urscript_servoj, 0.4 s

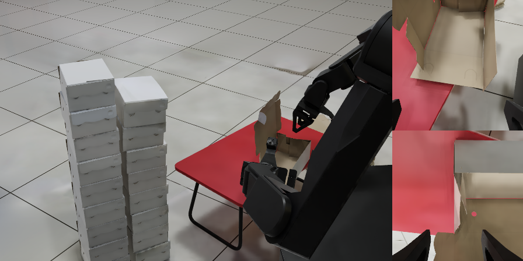R joints -55 41 97 -105 95 53 -32, 400 -175 113, 35 10 -93, -24 97 2, 49. L joints 13 -31 -46 85 23 -32 -18, 339 62 65, 28 -76 -59, -94 -35 1, 99. Camera -272 1057 871, 58 -65 -49, -75 -66 -1
servoj([-0.9528, 0.7083, 1.6964, -1.8382, 1.6501, 0.9320, -0.5518]) # right
rq_move(131) # right
servoj([0.2295, -0.5478, -0.7962, 1.4892, 0.4019, -0.5551, -0.3121]) # left
rq_move(2) # left

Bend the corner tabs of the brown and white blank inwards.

servoj([-0.9085, 0.6356, 1.7007, -1.6701, 1.6459, 0.8606, -0.5081]) # right
rq_move(128) # right
rq_move(1) # left
